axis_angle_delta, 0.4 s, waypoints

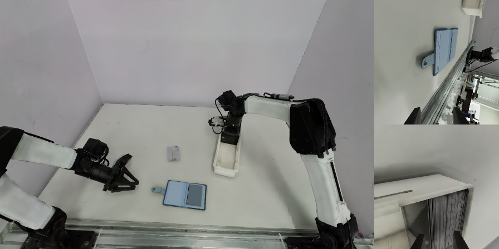R 476 -191 73, 41 -12 -90, 87 -23 43, 27. L 179 211 65, -6 -88 -47, -3 -47 88, 33. Camera -183 19 664, 76 0 -65, 2 -100 2

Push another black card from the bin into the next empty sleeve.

right position: 0.4 -0.1 -1.0; rotation: -0.46 0.89 0.01 0.6; gripper: 2.8
left position: 0.0 0.0 0.0; rotation: 0.35 -0.72 -0.60 0.1; gripper: 3.4
